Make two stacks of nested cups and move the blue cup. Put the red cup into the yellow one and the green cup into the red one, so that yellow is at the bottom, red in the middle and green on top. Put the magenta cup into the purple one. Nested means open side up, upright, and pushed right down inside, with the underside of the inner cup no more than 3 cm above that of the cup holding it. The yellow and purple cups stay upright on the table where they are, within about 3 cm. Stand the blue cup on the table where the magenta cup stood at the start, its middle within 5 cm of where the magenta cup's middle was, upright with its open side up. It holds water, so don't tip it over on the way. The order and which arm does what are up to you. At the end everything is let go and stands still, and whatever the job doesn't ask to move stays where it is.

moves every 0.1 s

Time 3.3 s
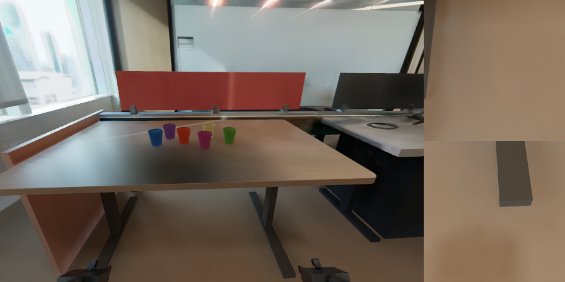C521 R610706385494568573600502506072e622661255 L383704380496565576600500504072e385660247 E500521

R496494499499500500471 L503495499499500500473
R492485499498499500472 L508493496498501500472
R484470498496497500490 L516482495496503499490
R477459496494497500500 L521473492494503499500
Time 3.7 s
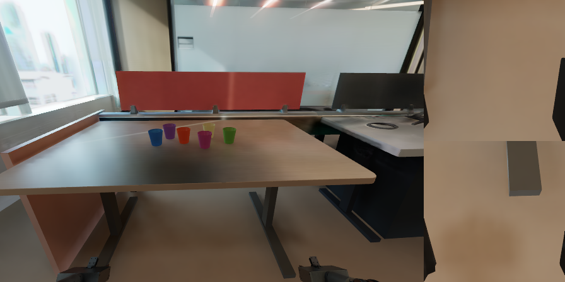C521 R606702383492572569600503508045e621661256 L386701379498568573600500503047e384660249 E500521

R470446495492496500500 L528461491492504499500
R465438493491495501500 L534454490491505499500
R464434495491495501500 L537449491491506499500
R464435495491495500500 L537448490491506499500
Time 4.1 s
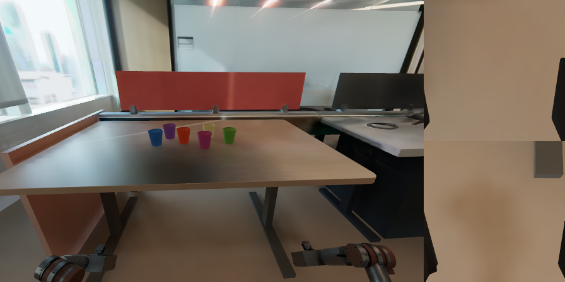C521 R591677377488583554599505514044e613658275 L400680374503579561600498497046e387659263 E500521

R463434495492495500500 L537447491491505499500
R463433494491495501500 L537447491491505498500
R468441496493496501500 L537447492491505498500
R472448498495497500500 L536448492491505499500
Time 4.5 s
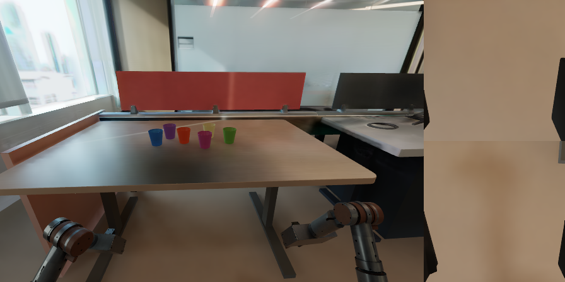C521 R578655374484589542598508519044e605650297 L412661370508587549600495491046e394653282 E500521

R481465498496498500500e493477535 L531455494493505499500
R488476500498498501500e501483523 L526463495494504498500
R496488500 L517476496496502499500
R499495501 L512486498498502499500
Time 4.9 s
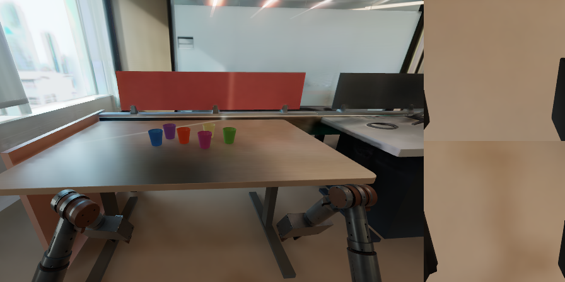C521 R572645373483591538597509521044e602643307 L423645368513590541599492486046e404644298 E500521

R500497501 L506495498
R501498500 L503499499
R501498500 L502501499
R500498501 L502501499
L501501499
L501501498
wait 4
R500492500e500493500 L500493500e500493500
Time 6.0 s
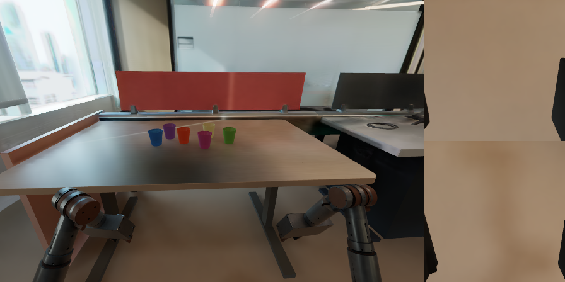C521 R572645372483591537597509521044e602642307 L424644368514591539599492485046e405642299 E500521

R500486500e500486500 L500486500e500486500
R500483501e501481497 L501483501e500481497
R501482499e501480496 L500482500e500479497
R500482499e500481498 L500482500e500481499
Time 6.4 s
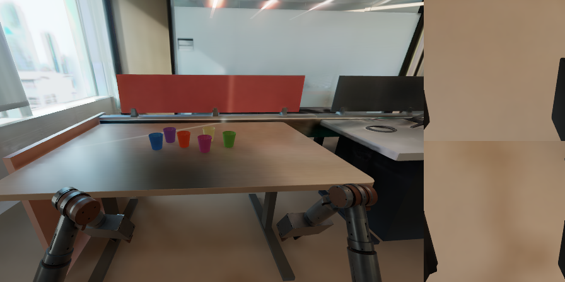C521 R570641372484591537597509520044e599639307 L421640369514591539598492484046e402639301 E500521

R500482500e500482500 L500482500e500481500
R500482501e501480497 L500482500e499481497
R500482500e500479496 L500481499e499479496
R500482500e500481498 L500482500e500480498
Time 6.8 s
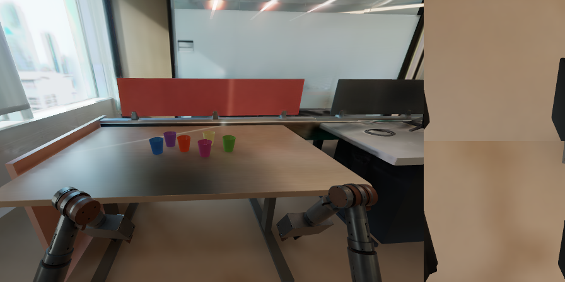C521 R572642373483591538597509521044e602640308 L424641369514591539598492485046e405640301 E500521

R500482500e500482500 L500482500e500482500
R500482501e501481497 L500483501e499481497
R500482500e501479496 L500481500e499479497
R500482499e500481498 L500482499e500481499
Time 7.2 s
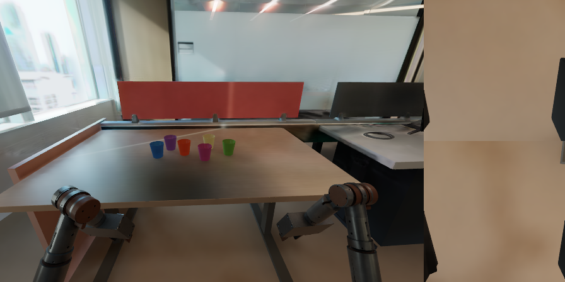C522 R572643373483591537597509521044e600641308 L423642369514591539598492485046e404641302 E500521

R500483500e500481496 L500483501e499481496
R500482500e501479496 L500482500e499479496
R500482500e501480498 L500482499e500480498
R500482501e500480496 L500482500e499480496
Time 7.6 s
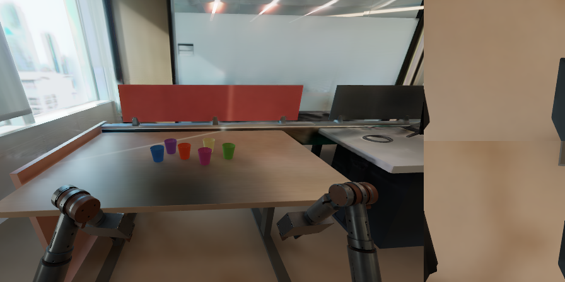C521 R570643372483591538597509521044e599641307 L421642368514591539598491485046e402642301 E500521

R500482500e500479495 L500481500e499478496
R499482499e501480497 L500482500e499480497
R500482499e501481499 L500482500e500481499
R500483501e500481497 L500483501e499481497
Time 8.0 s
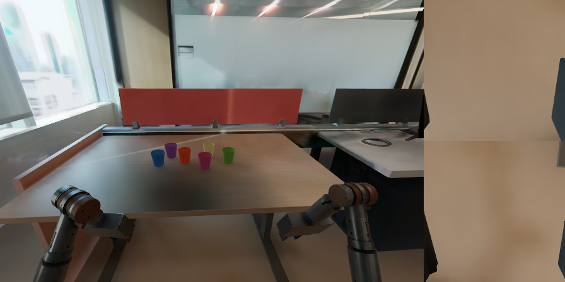C521 R572640373484591538598509520044e601638308 L424639370514591540598491484046e404638303 E500521

R500482500e500479496 L500482500e499479496
R500482500e500481498 L499482499e500481498
R500482500e500481500 L500482499e500482500
R500482500e501481497 L500482501e499481498
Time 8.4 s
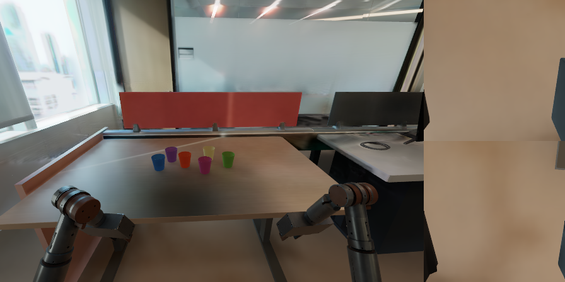C521 R568637372483591538597509521044e598635307 L420636367514591540599492485046e401636300 E500521

R500481500e501479497 L500481500e499479497
R500482500e500481498 L500482500e500481499
R500483501e500481496 L500483501e499480496
R500482500e501479496 L500482500e499479496
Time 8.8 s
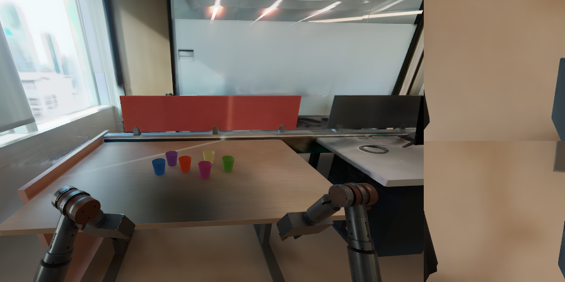C521 R574642373483591538597509521044e603641308 L426641369514591540599491485046e406641301 E500521

R500482499e501480498 L500482499e500480498
R500482499e500481499 L500482499e500481500
R500483501e500481497 L500482501e499481497
R500482500e500479496 L500481500e499479497
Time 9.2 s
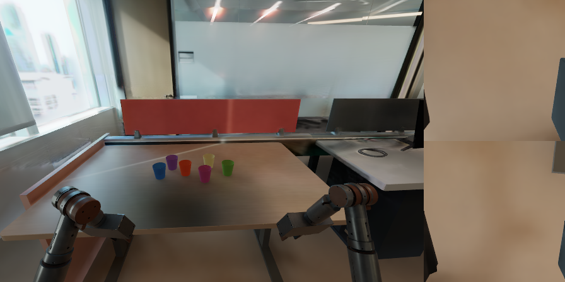C521 R572638372483591538597509521044e601636307 L424637368514591540598491485046e404637300 E500521

R500482499e500481498 L500482500e500481498
R500482500e500481500 L499482500e500482500
R500482501e501480497 L500482501e499481497
R500481500e501479497 L500481500e499479497
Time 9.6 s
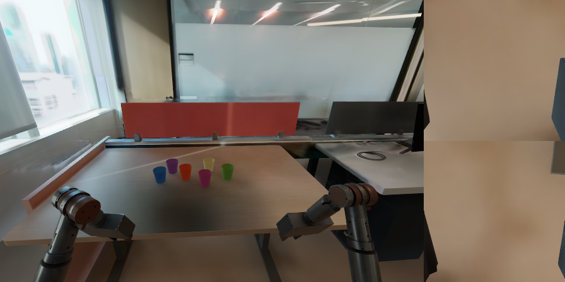C522 R571642374484591538598509520044e599640308 L422641371514591539598492484046e403641303 E500521

R500482500e500481498 L500482499e500481498
R499483501e500480496 L500483501e499481496
R500482500e501479495 L500482500e499479496
R500482499e501480497 L500482499e499480498
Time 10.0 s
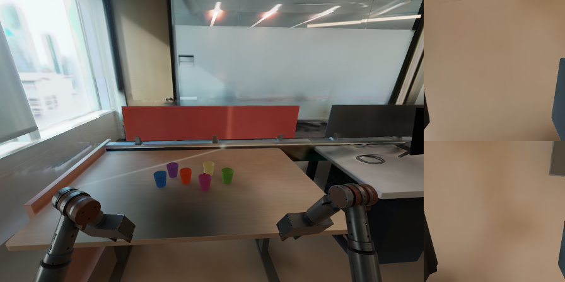C521 R571643374483591538597509521044e600641309 L422642370514591540598491485046e403641302 E500521

R500482500e500481499 L500482500e500481500
R500482501e500481497 L500482501e500481497
R500481500e500479496 L500481500e499479496
R500487500e501486498 L500487499e499486498
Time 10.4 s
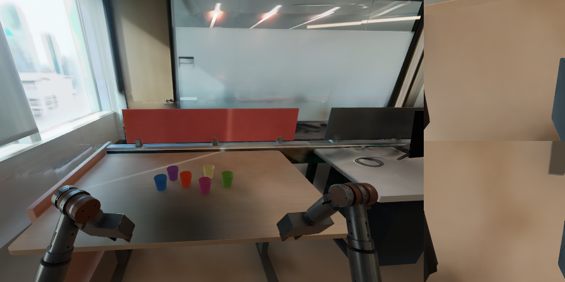C521 R569642372483591538597509521044e598641307 L421641369514591540598491485046e401641301 E500521

R500495500e501493496 L500495500e499493496
R500498499e500496497 Le500496498
Re500500500 Le500499500
Re500500500 Le500499500
Re500500499 Le500499500
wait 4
B505501500
B510502500
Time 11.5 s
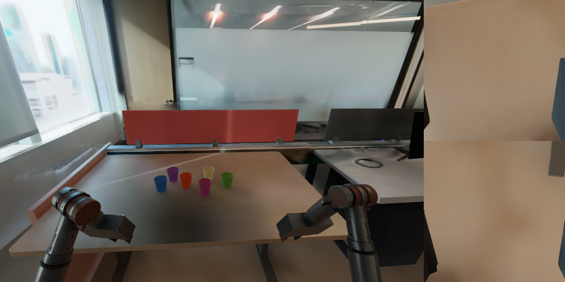C521 R568645374483591538597509521044e597643309 L420645370514591540598491485046e400644302 E500521

B515503500
B518504500
B519505500
B519505500
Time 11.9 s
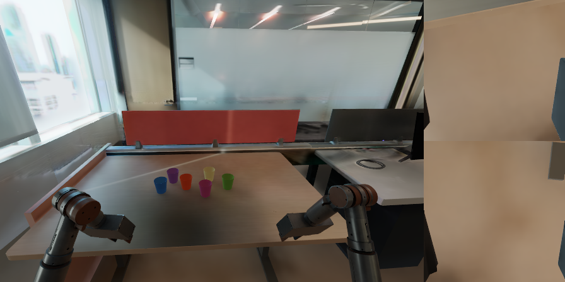C521 R568641376483591538597509520044e597639310 L419640372514591540598491484046e400639304 E500521

B518505500
B518505500
B518505500
B519505500
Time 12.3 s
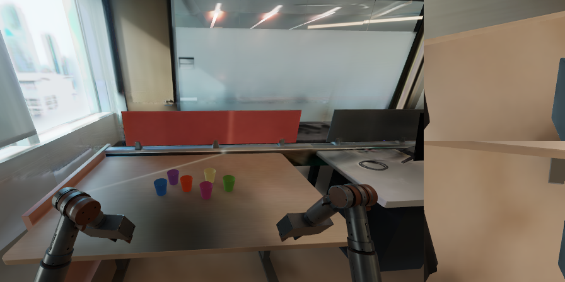C521 R568642376483591538597509521044e598640310 L420641372514591540598491485046e401640303 E500521

B519505500
B519505500
B519505500
B519505500
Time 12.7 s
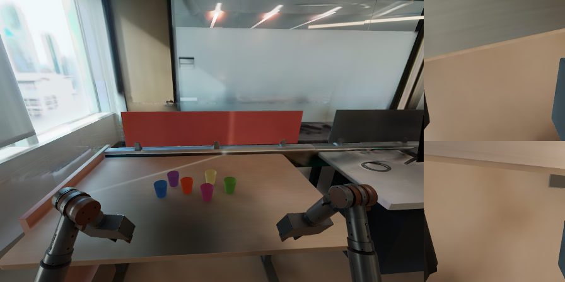C522 R570643374484591538598509519044e598641308 L421642372515591539598491483046e401641304 E500521

B519506500
B519506500
B519506500
B519505500
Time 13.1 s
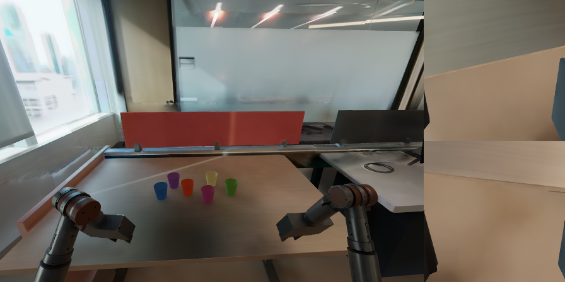C522 R569643372484591538598509518044e597641306 L421642372515591539598491482046e400642305 E500521

B519505500
B518505500
B518505500
B518505500
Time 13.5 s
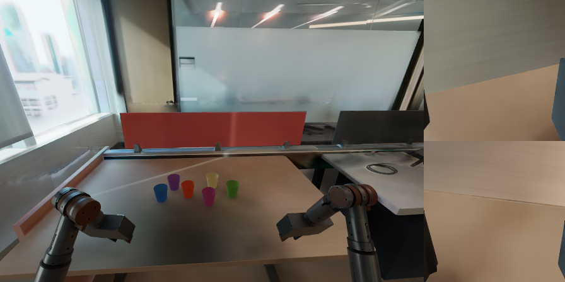C521 R574639376483591538598509520044e603637310 L425638372514591539598491484046e406637304 E500521

B519505500
B519505500
B519505500
B519505500
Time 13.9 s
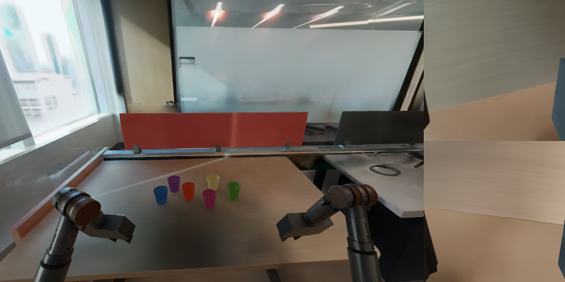C521 R570642374483591538597509520044e599641308 L421642370514591540598491485046e402641302 E500521

B519505500
B519505500
B519505500
B519505500
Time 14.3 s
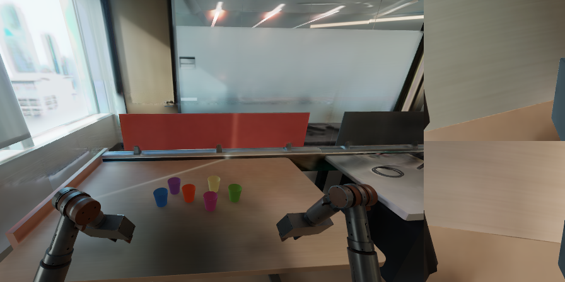C521 R572642374483591538597509520044e601640308 L424641370514591540598491484046e404640302 E500521

B519505500
B519505500
B518505500
B518505500
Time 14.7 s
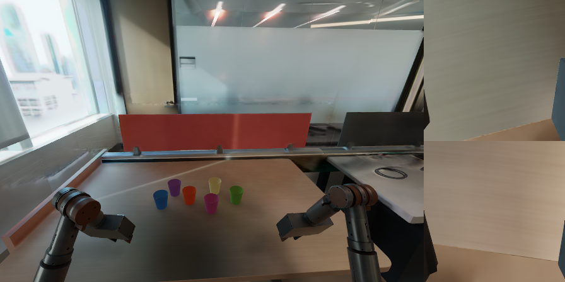C522 R567642372484591538598509520044e596640306 L419641370515591539598491484046e399640302 E500521

B518505500
B519505500
B519505500
B519505500
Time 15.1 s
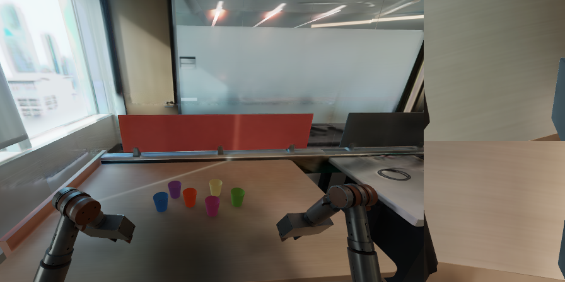C521 R572641377483591538598509520044e601639311 L424641374514591539598491484046e404640306 E500521

B519505500
B519505500
B519505500
B519505500
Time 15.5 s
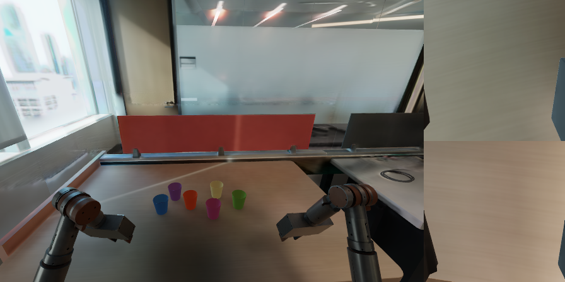C521 R570642373484591538598509519044e599640307 L422641371515591539598491483046e402640302 E500521

B519505500
B519506500
B519506500
B518506500
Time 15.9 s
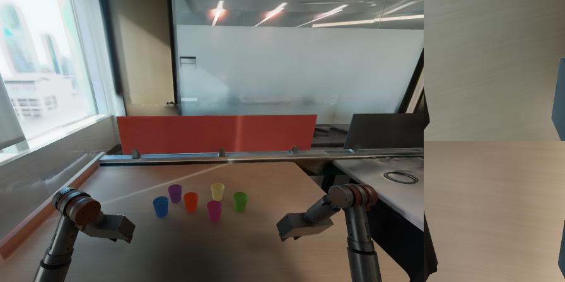C521 R572640373484591538598509519044e600638307 L424639372515591539598491483046e403639304 E500521

B518505500
B518505500
B519505500
B519505500
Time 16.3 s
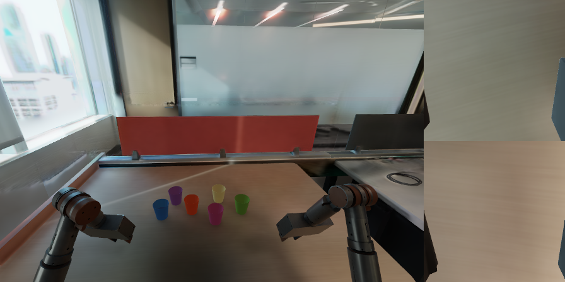C521 R569641376483591538597509520044e598639310 L421640372514591539598491484046e401640304 E500521

B519505500
B519505500
B519505500
B519505500
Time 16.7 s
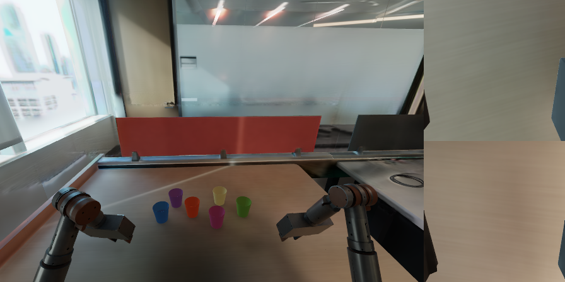C521 R572641373484591538598509520044e600639307 L423640370514591539598491484046e403639302 E500521

B519505500
B519505500
B519505500
B519505500
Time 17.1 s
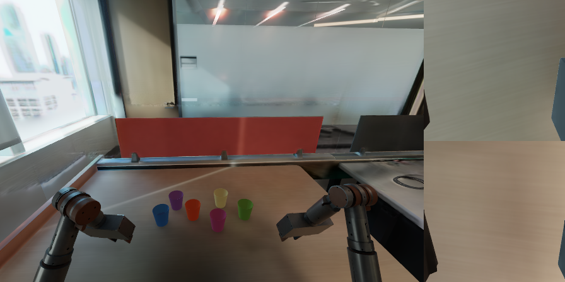C521 R570642375484591538598509520044e598640309 L421641372515591539598491484046e401640304 E500521

B519505500
B518505500
B518505500
B518505500
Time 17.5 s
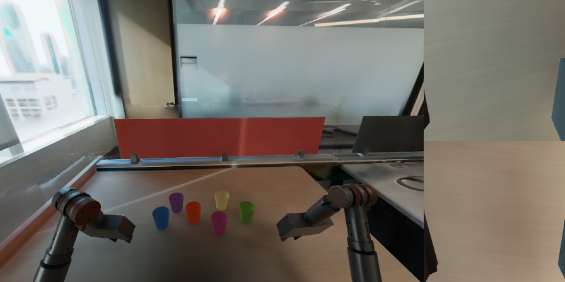C521 R573638374484591538598509520044e602636308 L425637371514591539598491484046e405636303 E500521

B519505500
B519505500
B519505500
B519505500
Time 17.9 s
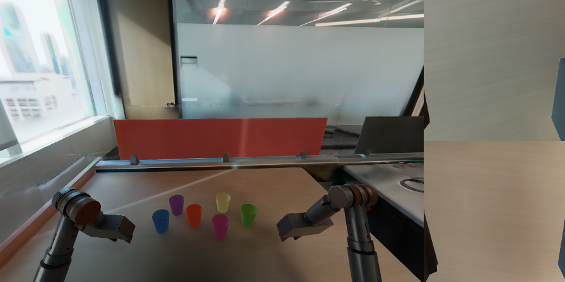C521 R569637374483591538597509521044e599635309 L421636369514591540599491485046e402636301 E500521

B519505500
B519505500
B519505500
B519506500
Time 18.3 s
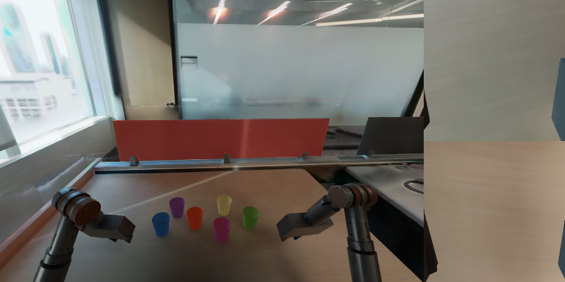C521 R571641373483591538597509520044e600639308 L422640370514591540598491484046e403639302 E500521

B519506500
B519506500
B519505500
B518505500
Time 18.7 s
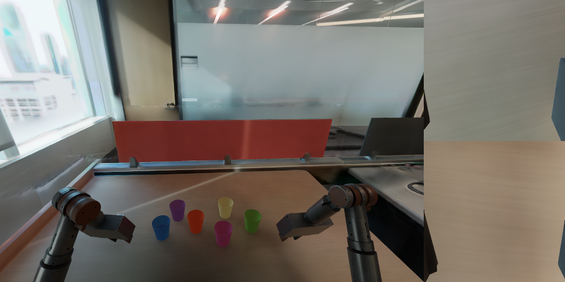C522 R571645374483591538597509520044e600643308 L422644371514591540598491484046e403643302 E500521

B518505500
B518505500
B519505500
B519505500
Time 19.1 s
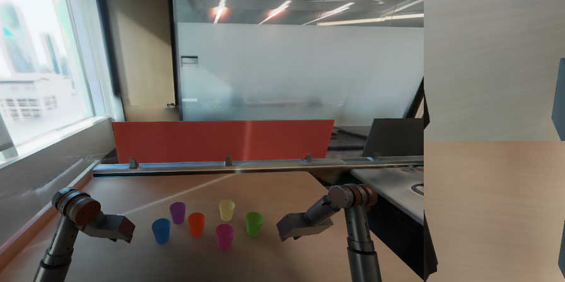C521 R573640372483591538597509521044e602638306 L424640367514591540599491485046e405639299 E500521

B514504500
B509503500
B505502500
hold
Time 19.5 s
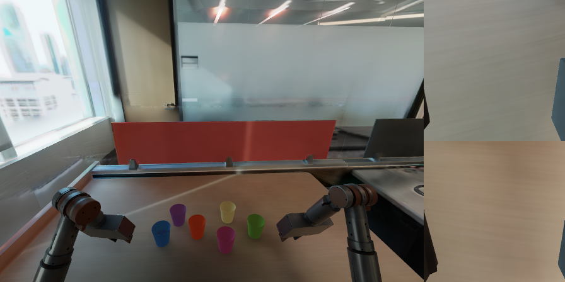C521 R569639373484591538598509519044e597637307 L420638372515591539598491483046e400637304 E500522

hold
hold
hold
E500631
E500631
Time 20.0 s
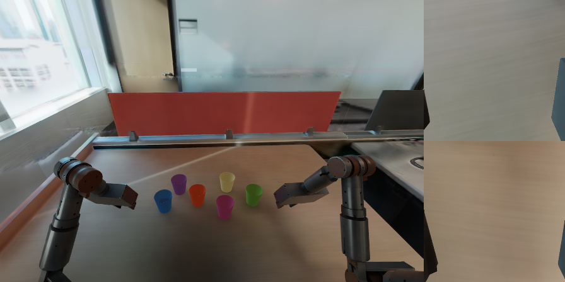C530 R572640373483591538598509520044e600638307 L423639370514591539598491484046e403638302 E500532

E500589
E500526
hold
hold
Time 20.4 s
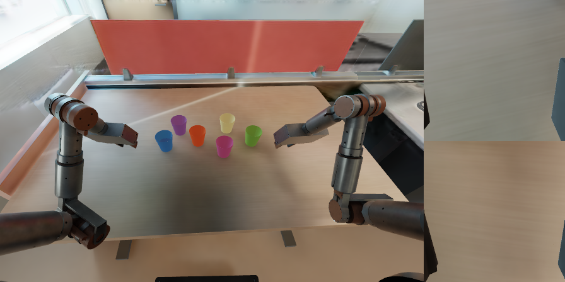C547 R571634370483591538598509520044e600632303 L423633366514591539598491484046e403632298 E500547

R494500502501500500500
R488500504502499500500
R475500509503497501500
R464499514504496502500
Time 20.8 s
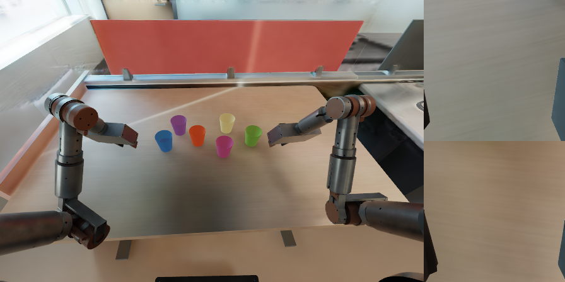C547 R566635372482590540597509522044e597632303 L423633366514591539598491484046e403632298 E500547

R451499519506495502500e483496501
R442499522508494502500e480495501
R438499522508493502500
R437499522507494503500
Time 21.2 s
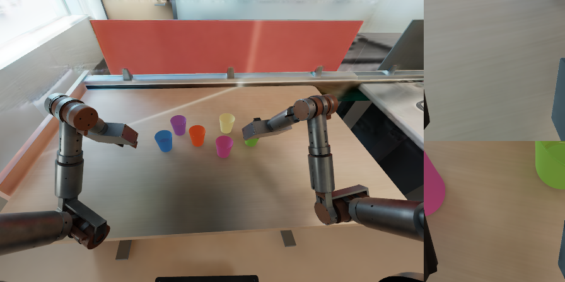C547 R539634382475583549594510532044e587630302 L423633366514591539598491484046e403632298 E500547

R438499522507494503500
R438499522508493503500
R438499522508493503500
R438499522507494502500
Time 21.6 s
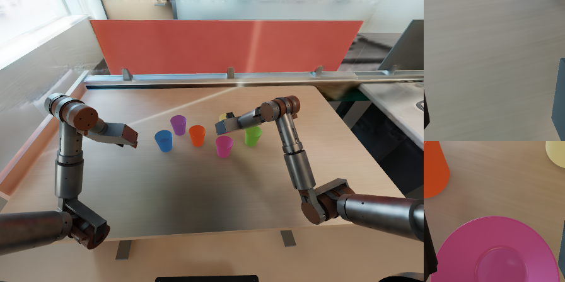C547 R516634390467577555591510540044e577627302 L423633366514591539598491484046e403632298 E500547

R448498519506495502500
R456498515505495502500e491486510
R471500510503497501500e499489511
R484498506502498500500
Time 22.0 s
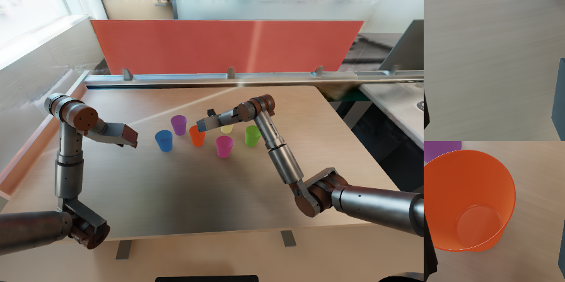C547 R497634397461571558588509547044e571621305 L423633366514591539598491484046e403632298 E500547

R493498503
R498500501
hold
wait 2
R498503506
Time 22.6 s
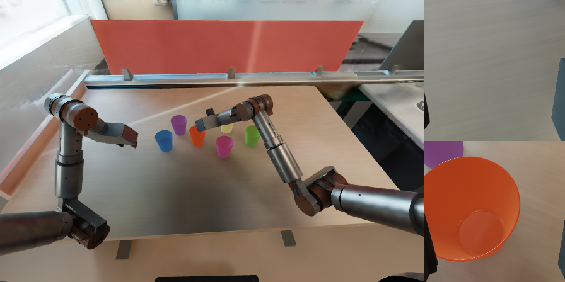C547 R495635398461571559587509548044e571620306 L423633366514591539598491484046e403632298 E500547

R496508512
R494515521
R491521529e502486514
R494526520e506492510
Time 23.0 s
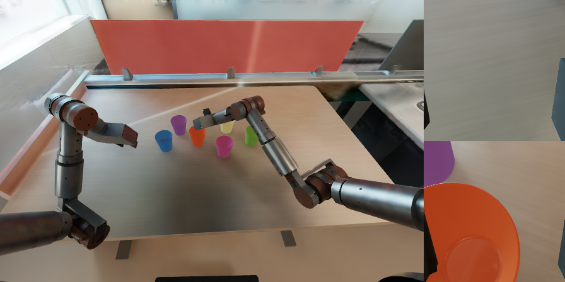C547 R492641407461571559587509548044e570616309 L423633366514591539598491484046e403632298 E500547

R499528509
R500525502
R501519500
R500510500
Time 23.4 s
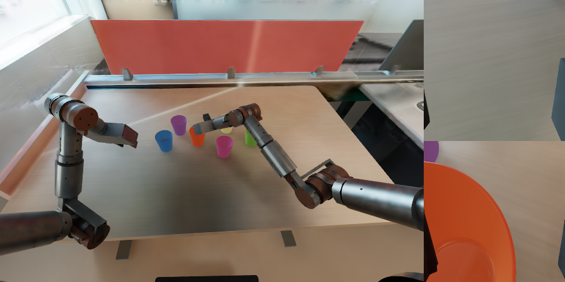C547 R492650408461571559588509548044e571617309 L423633366514591539598491484046e403632298 E500547

R500503500
Re505500502
Re505501502
hold
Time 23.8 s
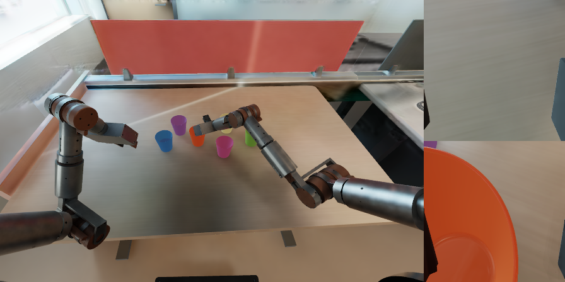C547 R492651408461571558587509548044e572617310 L423633366514591539598491484046e403632298 E500547

hold
hold
R500500500501500500460
R500500500501500500460
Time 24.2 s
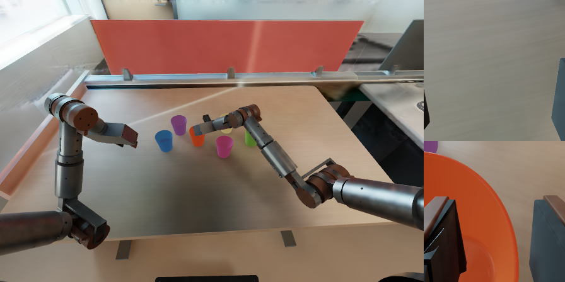C547 R492651408461571559587509548023e572617310 L423633366514591539598491484046e403632298 E500547

R500500500500500500476
R500500500500500501491
R500500500500500500492
R500500500500500500492
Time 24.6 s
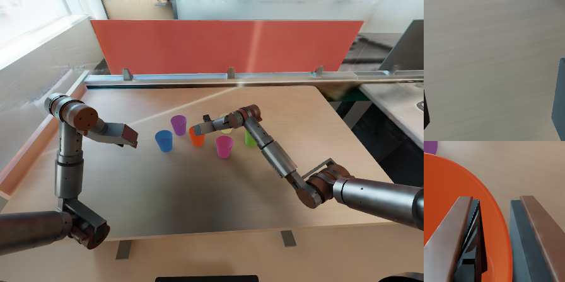C547 R492651408461571559587509548008e572617310 L423633366514591539598491484046e403632298 E500547

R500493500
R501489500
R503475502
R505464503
